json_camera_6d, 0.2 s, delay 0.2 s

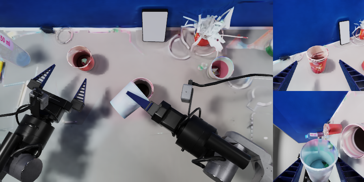R -10 14 686, -78 -57 27, 18 21 96, 70. L -202 -50 752, 41 -86 30, 91 41 -5, 103. Camera 857, -1 -11 -99
{"right": {"position": [-0.010, 0.014, 0.686], "rotation": [0.605, -0.793, 0.065, 0.178, 0.215, 0.960], "gripper": 0.070}, "left": {"position": [-0.202, -0.050, 0.752], "rotation": [0.077, -0.291, -0.954, 0.911, 0.410, -0.051], "gripper": 0.103}}

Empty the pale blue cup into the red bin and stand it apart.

{"right": {"position": [0.000, -0.003, 0.696], "rotation": [0.610, -0.559, 0.561, -0.169, 0.600, 0.782], "gripper": 0.068}, "left": {"position": [-0.202, -0.051, 0.752], "rotation": [0.078, -0.291, -0.954, 0.910, 0.410, -0.051], "gripper": 0.103}}
